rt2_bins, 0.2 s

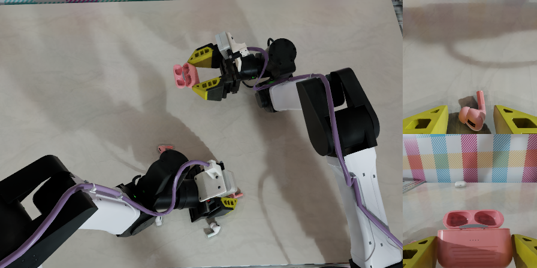R 449 -1 101, -16 99 5, 99 16 -2, 60. L 210 -65 16, 14 -86 -49, -99 -17 1, 37. Camera -10 -6 795, 42 -1 -91, -4 -100 -1

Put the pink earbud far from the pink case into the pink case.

0 128 128 128 128 128 128 129 128 129 128 128 128 128 151
